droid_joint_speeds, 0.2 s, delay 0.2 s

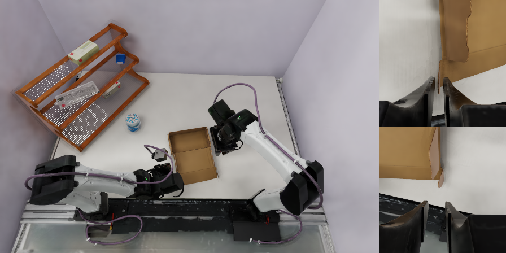R joints 35 80 71 -67 2 21, 200 -155 153, 21 11 -97, 24 -97 -5, 24. L joints -79 78 35 -18 -38 -81, 125 27 50, 67 -28 -69, 4 -91 40, 13. Camera -184 1 969, 52 -4 -85, 0 -100 5

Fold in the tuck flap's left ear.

[0.00, 0.00, 0.00, 0.00, 0.00, 0.00, 0.72, 0.00, 0.00, 0.00, 0.00, -0.01, 0.01, 1.00]
